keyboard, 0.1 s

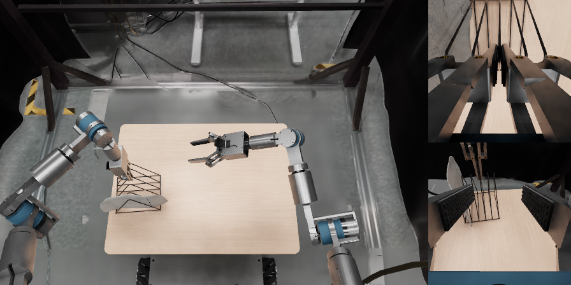R -87 1113 478, -86 50 8, 9 0 100, 61. L -339 1242 427, -1 100 0, -7 0 100, 4. Camera 1419, -1 91 42, 100 1 0

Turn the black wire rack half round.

R> z2 L> d2 f1 s2 e4 x4
